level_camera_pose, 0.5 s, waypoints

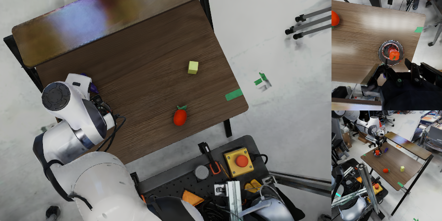R -250 1211 139, 0 100 0, -84 0 -54, 63. Camera 1317, 0 99 13, 100 0 0
R437803285500600500416500446063

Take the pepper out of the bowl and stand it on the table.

R438818284500600499411500455055
